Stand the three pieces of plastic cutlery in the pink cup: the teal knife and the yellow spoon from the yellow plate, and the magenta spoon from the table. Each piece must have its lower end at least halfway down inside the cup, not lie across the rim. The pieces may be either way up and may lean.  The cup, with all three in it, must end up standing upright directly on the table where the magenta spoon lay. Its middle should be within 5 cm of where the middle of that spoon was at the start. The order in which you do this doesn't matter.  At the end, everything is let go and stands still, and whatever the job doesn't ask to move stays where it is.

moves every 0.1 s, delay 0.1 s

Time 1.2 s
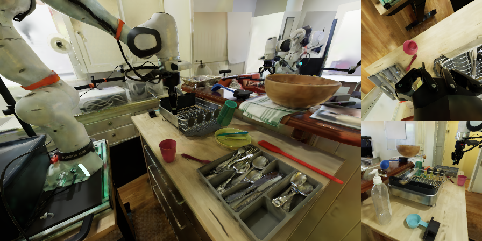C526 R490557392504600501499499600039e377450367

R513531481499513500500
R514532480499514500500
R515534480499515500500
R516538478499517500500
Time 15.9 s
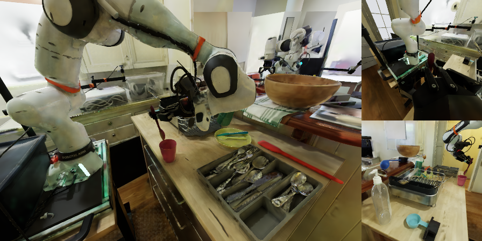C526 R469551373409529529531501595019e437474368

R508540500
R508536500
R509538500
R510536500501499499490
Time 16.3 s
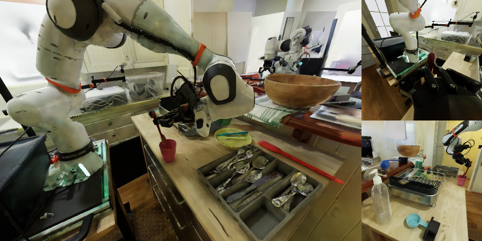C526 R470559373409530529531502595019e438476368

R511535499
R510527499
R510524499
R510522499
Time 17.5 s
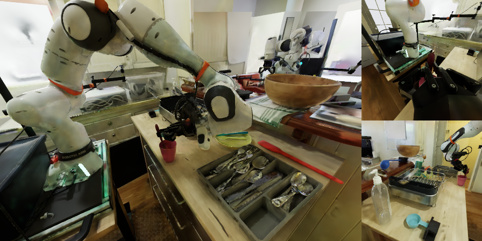C526 R471572373409531529531503595019e444482368

R510511499502499499517
R510510499502499499517
R509509499502499499517
R509509499502499499511
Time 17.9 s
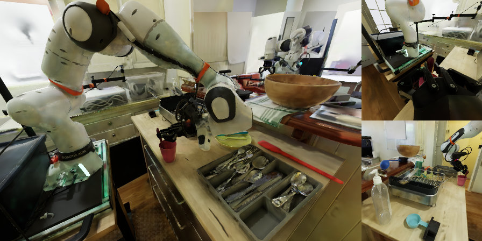C526 R472573373409531529531503595030e444483368

R508509499
R506507500
R503504500
hold
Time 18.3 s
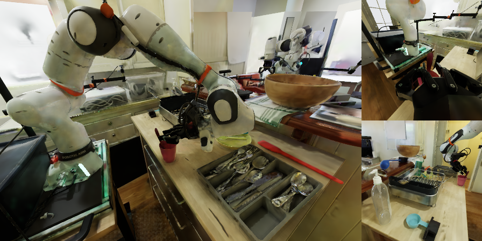C526 R474575373409531528530501595037e446485368

R500498500
R499496500
R499496500
R498496500
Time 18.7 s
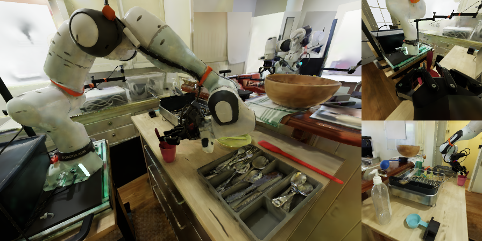C526 R474576373409532528530501595037e446486368

R498497500
R497497500
R497497500
R497497501
R498497501
R498497501
R498498500
R498498500
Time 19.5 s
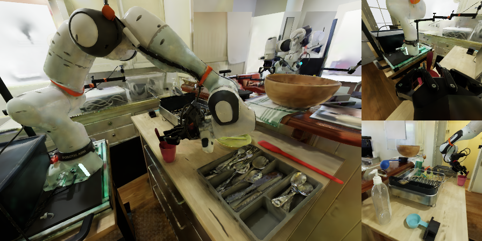C526 R474576373409531529530501595037e446485368

R498499500
hold
hold
hold
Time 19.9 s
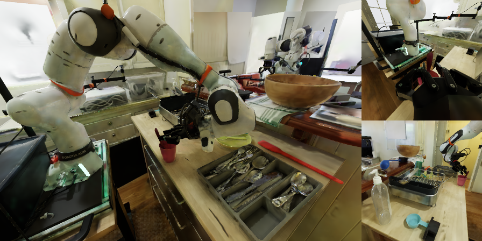C526 R474575373409531529530500595037e446485368

hold
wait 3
R510499501498500495500
R520496503497500492500
R534493505495499486500
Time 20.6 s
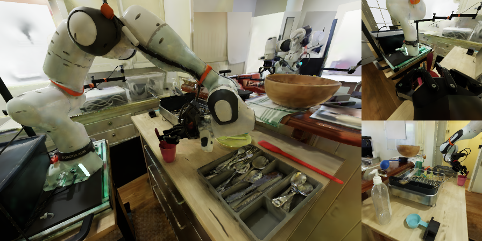C526 R474575373410532529530500595037e446484368

R545491507494498482500
R546491509494498482500
R548492510493498482500
R550494511493498482500
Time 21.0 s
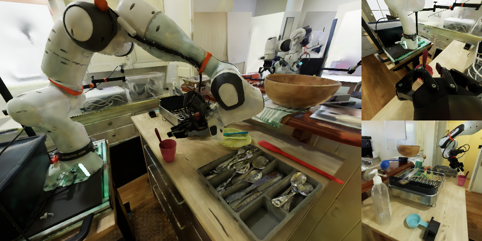C526 R483572374415545527530499596037e444482369

R546497509493498483500
R548501510493498483500
R549503511493497482500
R545505510493497484500
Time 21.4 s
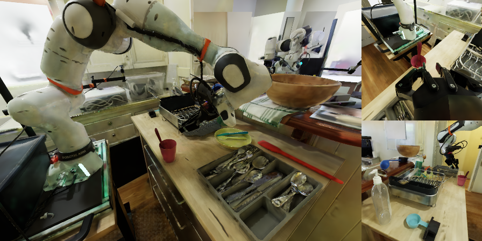C526 R498570377425563523528499596037e442480371

R546507511493496483508
R547510511493496482508
R544510509493496484506
R543513510492495484500
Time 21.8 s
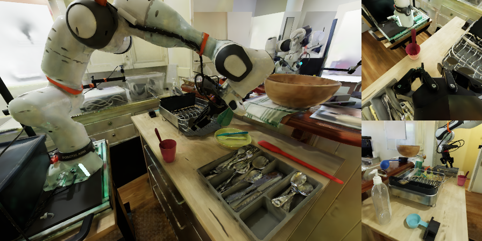C526 R510571381438576519526497596045e442480373

R545517511492495483500
R543518511492495483500
R543522513492495483500
R543525514493494484500
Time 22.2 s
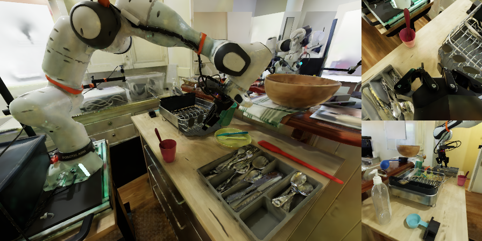C526 R523574385452586514524497597045e442480376

R541528514493494484500
R541531514493494484500
R542533514493494484500
R541533514493494484500
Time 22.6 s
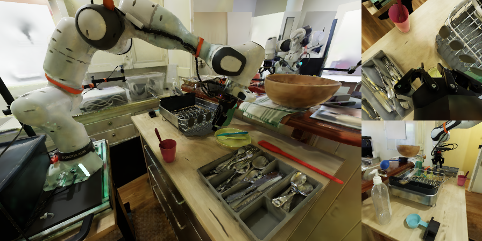C526 R535579390467594510520497598045e442481379

R542533515493494483500
R542533515493495483500
R539531514494495484500
R529525510495495489500
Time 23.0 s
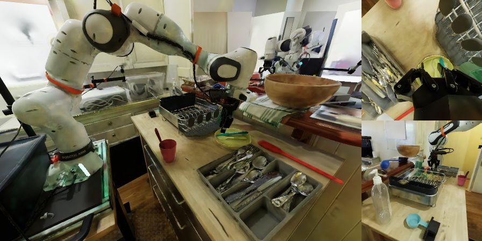C526 R547586395484599505516497599045e443482382

R526522508495495491500
R524520507495496491500
R523519506495496492500
R520519506495496493500
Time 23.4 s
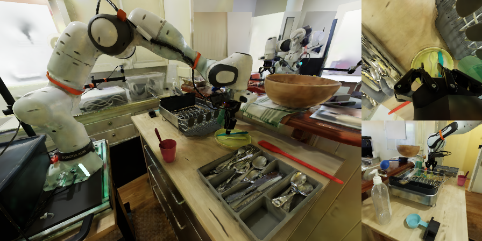C526 R553590398494600504514497599045e444484384

R517518506495496494500
R516517505495496495500
R514516505496497495500
R514515504496497495500
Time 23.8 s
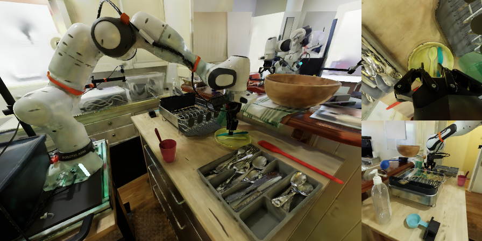C526 R558592400500600503512497599045e445486385

R513515504496497495500
R512515504496497496500
R509514503496497497500
R507513502496497498500
